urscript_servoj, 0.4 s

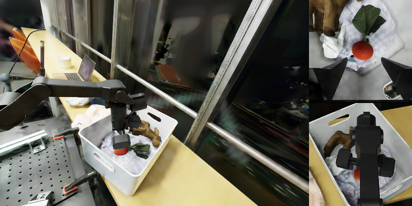R joints -6 134 129 -77 0 12, 481 -52 114, 13 -1 -99, -31 -95 -3, 86. Camera 292 -401 545, 61 63 -48, 78 -58 22
servoj([-0.1102, 2.3428, 2.2487, -1.3463, -0.0056, 0.2074])
rq_move(1)

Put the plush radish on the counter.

servoj([-0.1111, 2.4176, 2.2127, -1.2842, -0.0102, 0.2057])
